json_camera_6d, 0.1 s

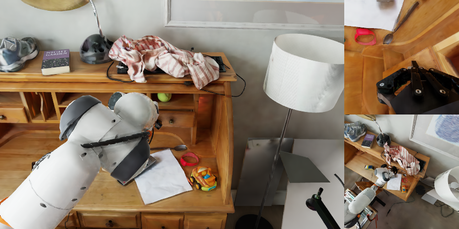R -60 36 1328, 41 24 88, -65 -59 47, 0. Camera 983, 1 -81 -58
{"arm": {"position": [-0.060, 0.036, 1.328], "rotation": [-0.633, 0.769, 0.089, -0.654, -0.593, 0.469], "gripper": 0.000}}

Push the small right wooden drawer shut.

{"arm": {"position": [-0.059, 0.047, 1.291], "rotation": [-0.635, 0.766, 0.100, -0.649, -0.599, 0.469], "gripper": 0.040}}
